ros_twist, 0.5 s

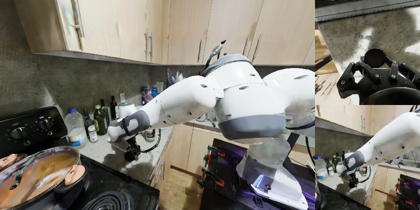R 614 231 6, 0 0 -100, 100 4 0, 79. Camera 214 563 523, 50 -80 -33, -84 -54 2

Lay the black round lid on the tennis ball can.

twist: {linear: {x: 0.000, y: -0.002, z: 0.067}, angular: {x: 0.00, y: -0.01, z: 0.00}}
gripper: {position: 0.039}
